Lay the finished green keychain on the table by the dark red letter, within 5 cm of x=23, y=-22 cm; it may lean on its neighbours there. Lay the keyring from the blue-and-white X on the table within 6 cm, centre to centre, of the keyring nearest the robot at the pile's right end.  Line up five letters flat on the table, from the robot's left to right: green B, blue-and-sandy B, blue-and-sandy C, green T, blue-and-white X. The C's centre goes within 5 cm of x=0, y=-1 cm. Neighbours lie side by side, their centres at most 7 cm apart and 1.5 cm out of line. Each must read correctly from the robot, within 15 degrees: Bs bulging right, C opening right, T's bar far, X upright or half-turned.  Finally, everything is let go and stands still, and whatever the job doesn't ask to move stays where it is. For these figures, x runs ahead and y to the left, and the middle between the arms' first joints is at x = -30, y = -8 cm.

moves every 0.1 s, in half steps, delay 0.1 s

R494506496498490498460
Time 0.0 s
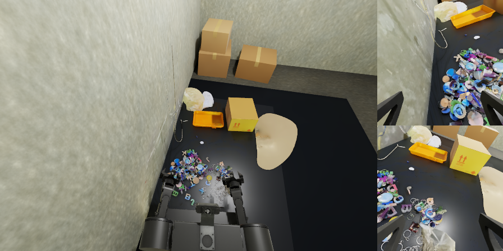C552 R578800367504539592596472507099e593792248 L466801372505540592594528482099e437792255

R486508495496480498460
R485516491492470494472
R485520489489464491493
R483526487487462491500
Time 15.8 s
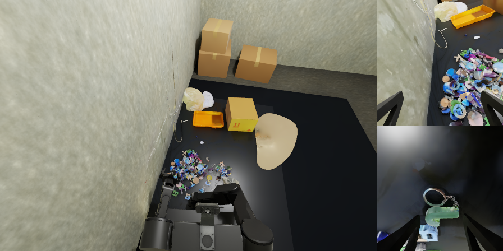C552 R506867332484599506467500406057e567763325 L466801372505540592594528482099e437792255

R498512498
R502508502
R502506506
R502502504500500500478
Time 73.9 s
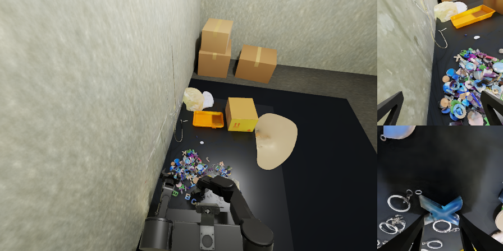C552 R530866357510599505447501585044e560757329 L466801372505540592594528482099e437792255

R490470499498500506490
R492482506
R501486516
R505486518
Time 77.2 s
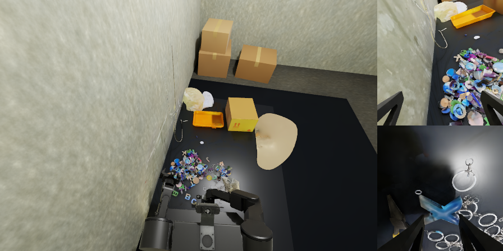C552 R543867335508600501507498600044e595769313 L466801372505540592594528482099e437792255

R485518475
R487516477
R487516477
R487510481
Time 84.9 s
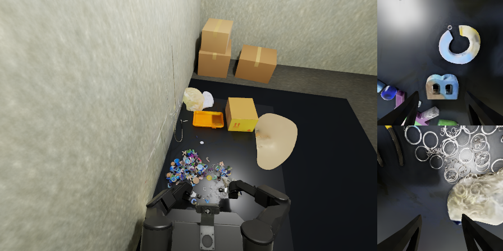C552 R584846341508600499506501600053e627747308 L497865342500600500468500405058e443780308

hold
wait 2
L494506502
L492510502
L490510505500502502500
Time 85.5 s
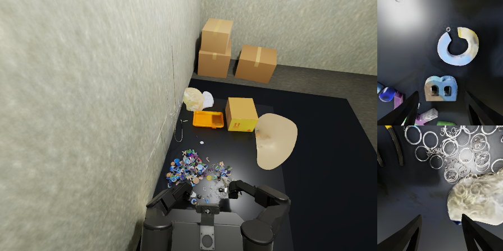C552 R584846341508600499506501600053e627747308 L498865342501600499469500405058e443780308

L490510507
L494508506
L494504508
L498500508
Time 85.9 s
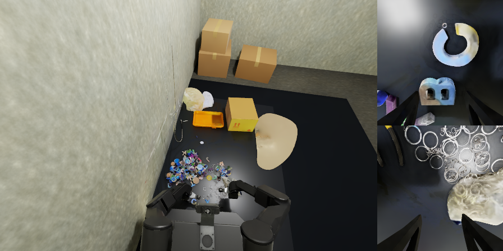C552 R584846341508600499506501600053e627747308 L496868341501600498469499405058e443780308

L499498510
L501498510
L501498510
L503496510
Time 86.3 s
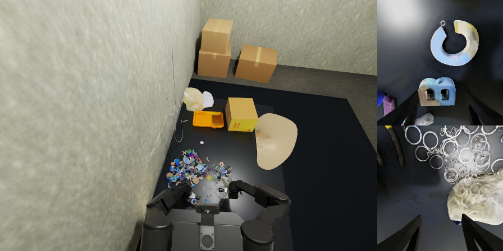C552 R584846341508600499506501600053e627747308 L496868341500600498469498405058e443780308

L503494510
L504496508
L504498502
L504500500
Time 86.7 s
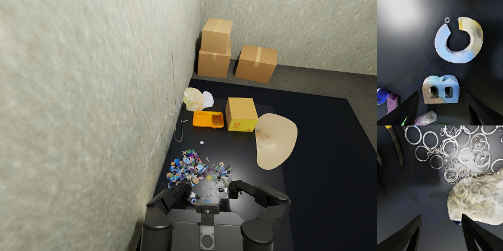C552 R584846341508600499506501600053e627747308 L496868342500600499468499405058e443779308

hold
hold
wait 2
L500504500
L500508498
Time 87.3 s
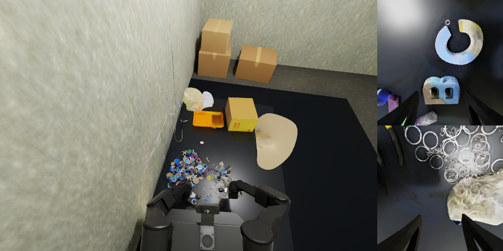C552 R584846341508600499506501600053e627747308 L496868342500600499468499405058e443779308

L500510498
L500510500
L498510500
L496508500
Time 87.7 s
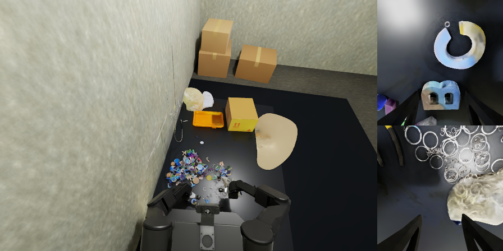C552 R584846341508600499506501600053e627747308 L497869342500600499468499405058e444780309

L496504500500498500478
L496502500500498500478
L496502498500498500488
L496502498500498500492
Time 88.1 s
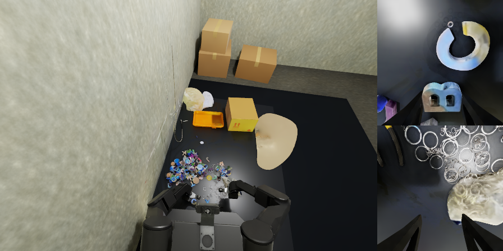C552 R584846341508600499506501600053e627747308 L497870342500600500468500405046e445780309

L496502496500500500492
L496502496498500500492
L492498496
L488494499
L490488493
L489482491498498502490
L496474496500498500490
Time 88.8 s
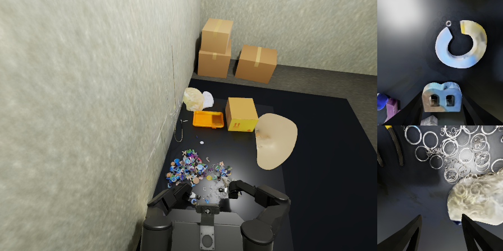C552 R584846341508600499506501600053e627747308 L496868342499600500468499405046e444779309

L502474500
L502482500
L494492500
L490498497
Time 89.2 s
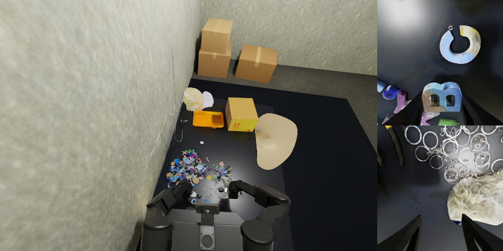C552 R584846341508600499506501600053e627747308 L498864343500600500468500405046e443780308

L490500497
L490500497
L490500497
L490502497
L496502494
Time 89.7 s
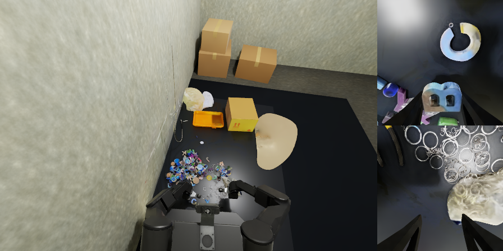C552 R584846341508600499506501600053e627747308 L497864343500600500468500405046e442780308

L500502494
hold
hold
hold
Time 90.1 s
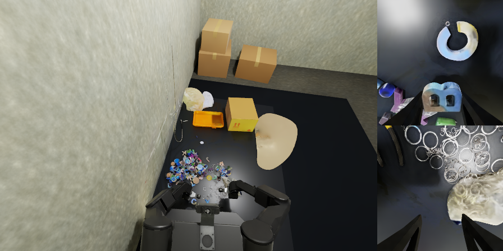C552 R584846341508600499506501600053e627747308 L496864342500600500469500405046e442780307

L504498502502500498490e496496502
L510496503504498496490e493490512
L516494501504496496490e489478527
L512494501506496500490e490468541
L505488510508496502490e489460551
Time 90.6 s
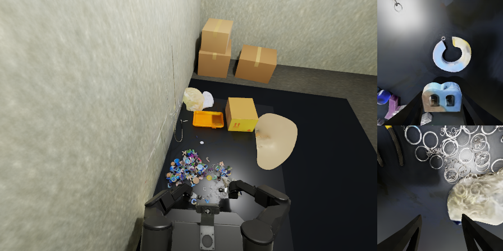C552 R584846341508600499506501600053e627747308 L500865339504600499474500404046e440778309

L490492503504494504490e487458549
L478500493500492508490e488462541
L469504492499492510490e492468532
L478500499500496508490e495478524
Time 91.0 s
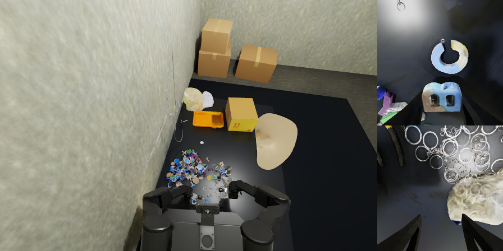C552 R584846341508600499506501600053e627747308 L498865337503600498483499401046e438772316

L488496509504502506490e499486514
L499492514
L501492514
L499494516
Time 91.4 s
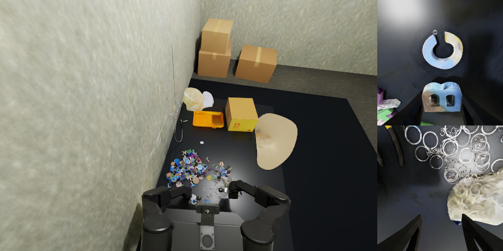C552 R584846341508600499506501600053e627747308 L497865336501600499483499401046e438770318

L499494516
L499496512
L500498506
hold
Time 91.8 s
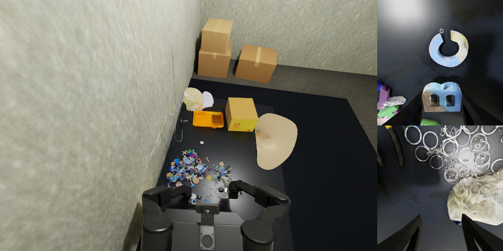C552 R584846341508600499506501600053e627747308 L497864338500600500483500401046e438769319

hold
L501502490500488500490
L501502478500478500490
L504504470496484496490
L502518466494494496490
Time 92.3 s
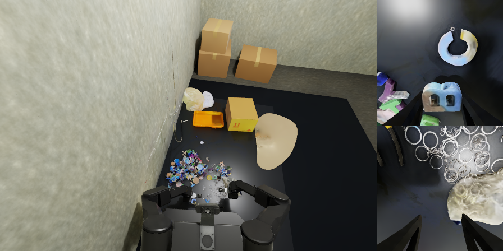C552 R584846341508600499506501600053e627747308 L497864337500600502491502400046e437770318

L499522478496494498490
L499522484498494500490
L501524482
L501524482
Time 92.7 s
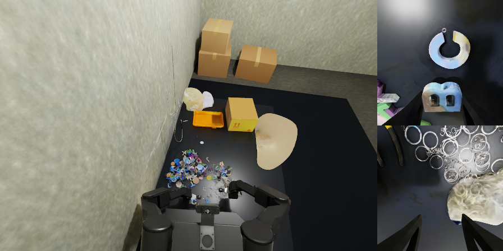C552 R584846341508600499506501600053e627747308 L496866336500600501494501400046e437771316

L505524486
L511524483
L515518481
L513512481
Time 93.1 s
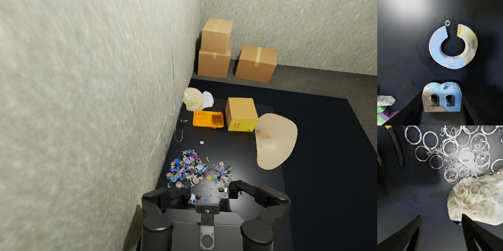C552 R584846341508600499506501600053e627747308 L495868337500600502495501400046e437772316

L511510481
L511510483
L511510483
L511510481
L511506485
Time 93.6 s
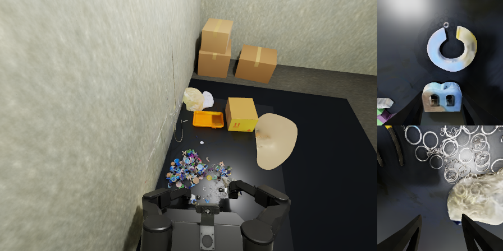C552 R584846341508600499506501600053e627747308 L496869335500600501495501400046e438772316

L506502492
hold
hold
hold
L498498500500500500514
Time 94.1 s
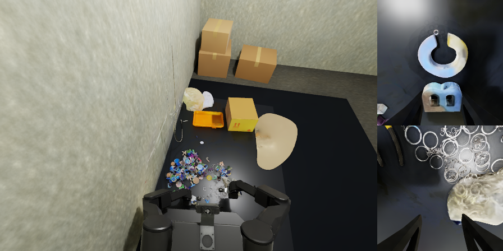C552 R584846341508600499506501600053e627747308 L496870334500600500494500400046e439773315

L494498500500500500509
L494486504500500500506
L492478506
L491460523502498502500
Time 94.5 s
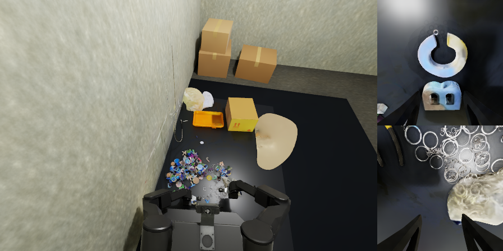C552 R584846341508600499506501600053e627747308 L497869334500600500494500400054e438773315

L480446541504498506500
L455452557503502516500
L438460569501506524500
L445474557501504522500
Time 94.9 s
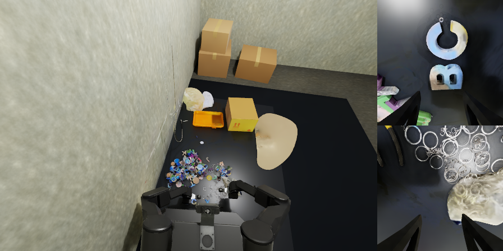C552 R584846341508600499506501600053e627747308 L493862338492600499491499400054e437770317

L434490548501510524500
L428498538500520528500
L424500544506524530500
L434496546511526523500
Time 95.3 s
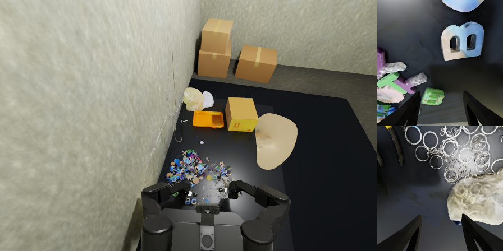C552 R584846341508600499506501600053e627747308 L482861344476597501480496402054e437766322

L463494526507518514500
L467496516505518510500
L463496520509524510500
L463492520509520510500
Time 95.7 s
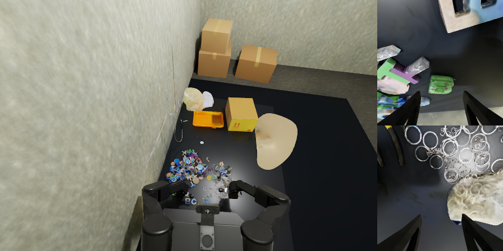C552 R584846341508600499506501600053e627747308 L475862348467594510465498406054e438764325

L465496514506516508500
L471498516506516506500
L475500511504516504500
L477494513504510504500
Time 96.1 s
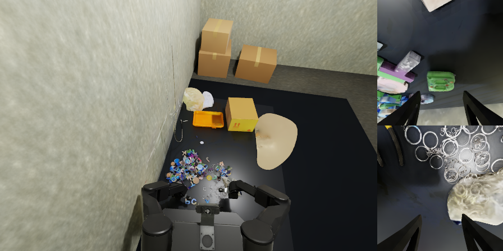C552 R584846341508600499506501600053e627747308 L472864348465592518453500412054e438763325

L479496513
L485500513
L485506511
L488506509
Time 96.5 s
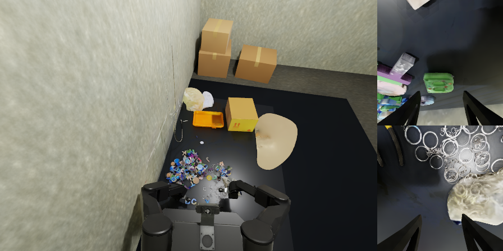C552 R584846341508600499506501600053e627747308 L471864348466592520450500413054e438763325

L486504507
L494498508
L496498506
L498498506
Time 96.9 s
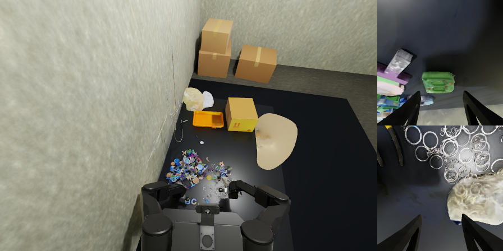C552 R584846341508600499506501600053e627747308 L469865349465591520451500413054e438763325

L498498506
L498498504
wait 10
L500502504
L498508504498502498500
L498510504
